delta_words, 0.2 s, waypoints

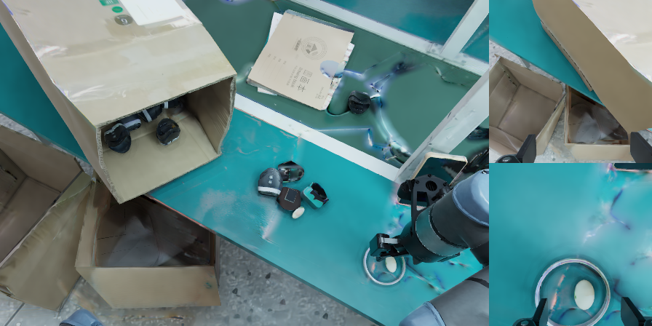R 317 713 176, 0 100 0, 100 0 -9, 70. L -393 336 247, -5 88 47, 100 2 6, 88. Camera 756, 2 88 47, 100 -3 0

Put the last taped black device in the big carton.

R left 63 up 25 away 64 cw 1 open 1
